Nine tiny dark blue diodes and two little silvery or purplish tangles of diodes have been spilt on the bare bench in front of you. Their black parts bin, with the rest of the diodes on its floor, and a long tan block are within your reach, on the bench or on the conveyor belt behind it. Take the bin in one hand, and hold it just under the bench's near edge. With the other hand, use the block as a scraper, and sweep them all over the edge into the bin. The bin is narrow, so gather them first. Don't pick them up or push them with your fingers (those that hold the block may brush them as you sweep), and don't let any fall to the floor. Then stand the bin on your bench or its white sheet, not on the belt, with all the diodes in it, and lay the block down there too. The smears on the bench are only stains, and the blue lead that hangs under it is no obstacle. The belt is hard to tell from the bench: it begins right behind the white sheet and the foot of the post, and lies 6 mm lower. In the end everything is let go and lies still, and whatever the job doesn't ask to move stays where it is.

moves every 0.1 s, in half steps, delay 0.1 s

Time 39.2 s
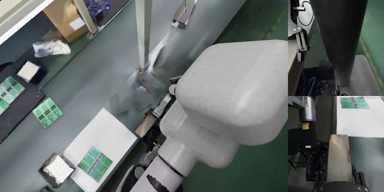C575 R503710269449558437422500563062e614660329 L515731244542564564578511438002e465618171

R514466543
R520488563
R519504561
R517504560
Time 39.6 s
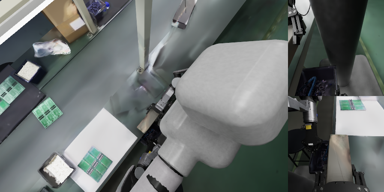C575 R505705277449558436422500563062e618656333 L515731244542564564578511438002e465618171

R521502565
R519506561
R520506560
R520504560
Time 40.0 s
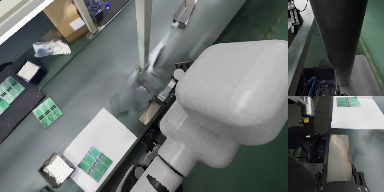C575 R508704289449557436422500563062e621652338 L515731244542564564578511438002e465618171

R517508560
R512506535
R512504528
R512502528
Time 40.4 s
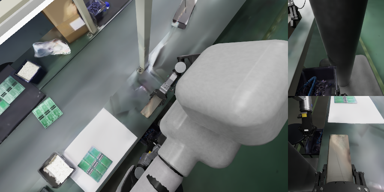C575 R511705298449558437422500563062e623648342 L515731244542564564578511438002e465618171

R511506530
R510504524
R509504518
R508504516
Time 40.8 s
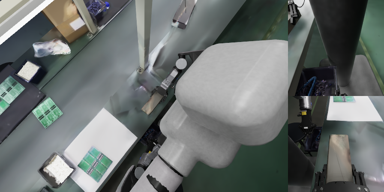C575 R512705303449558437422500563062e623646344 L515731244542564564578511438002e465618171

R508502516
R508502516
R508504514
R508504509
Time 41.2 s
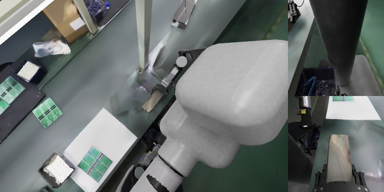C575 R513705306449558437422500563062e624645345 L515731244542564564578511438002e465618171

R505502504
R503502501
hold
R503502501
R503502501
hold
R503512501 L508500471
R503520501 L517500443
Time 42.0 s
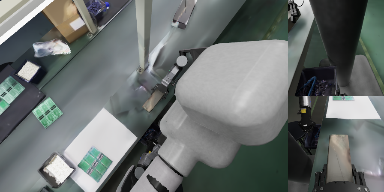C575 R513706307449558437422500563062e624644345 L515731243542564564578511438002e466618171

R500516500 L515504444
R497516499 L515504444
R497520499 L515502437
R497516499 L517506443
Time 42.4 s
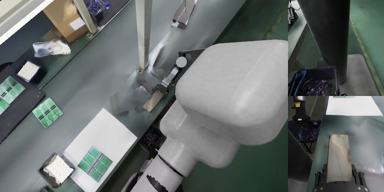C575 R514710307449559437422500563062e623645344 L519731233542563565578512438002e466616170

R496506498 L504480456
L492450463
L493450465
L491446473
